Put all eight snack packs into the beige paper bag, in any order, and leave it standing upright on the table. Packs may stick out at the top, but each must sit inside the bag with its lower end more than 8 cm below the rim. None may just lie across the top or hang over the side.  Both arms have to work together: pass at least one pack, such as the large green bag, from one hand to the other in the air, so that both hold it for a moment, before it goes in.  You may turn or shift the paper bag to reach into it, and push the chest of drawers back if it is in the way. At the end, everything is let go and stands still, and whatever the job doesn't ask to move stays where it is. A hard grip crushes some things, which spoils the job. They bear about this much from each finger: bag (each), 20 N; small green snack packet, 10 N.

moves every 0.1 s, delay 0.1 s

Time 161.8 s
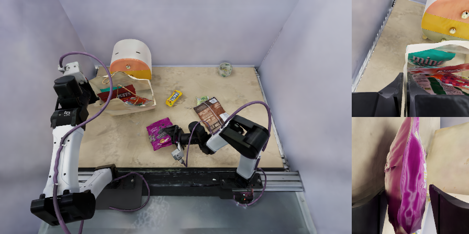C562 R482703331407535510467408520062 L406642358477541588596495528004

R500498499
R500499499500499500494
R500499499500499500494
R500499499500499500494
hold
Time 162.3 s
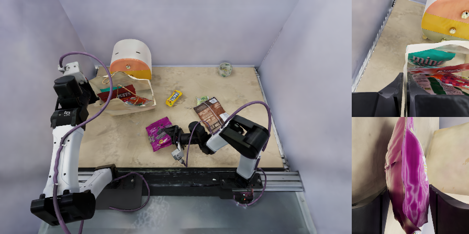C562 R482703331407535510467408520056 L406642358477541588596495528004

hold
hold
R500499500500500500494
R500499500500500500494
R500499500500500500494
hold
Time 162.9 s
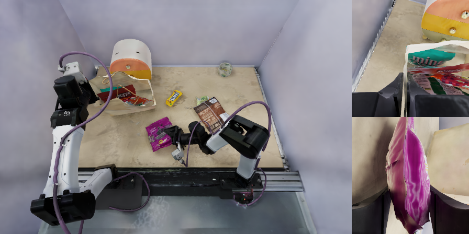C562 R482703331407535509467408520052 L406642358477541588596495528004

hold
hold
R500499500500500500504
hold
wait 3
R502482500504499502500
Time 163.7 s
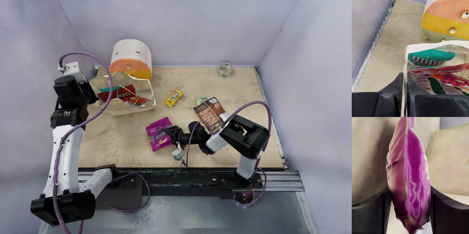C562 R482703331407536509467408521052 L406642358477541588596495528004

R505465500507499505500
R507450500511498507500
R509445499512497508500
R512453498511497506500
R513462496509497504500
